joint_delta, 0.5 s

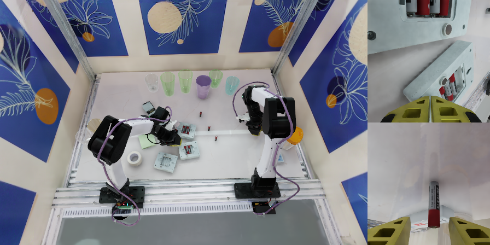R joints -1 117 80 -75 22 -44, 283 -374 46, -36 -37 -86, 74 -67 -3, 34. L joints -30 102 52 -23 41 -22, 233 43 39, -14 -66 -74, -17 -72 68, 0. Camera -203 24 971, 52 -1 -86, -3 -100 -1

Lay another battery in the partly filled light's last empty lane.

R501504493525500502501 L499501496481484498500
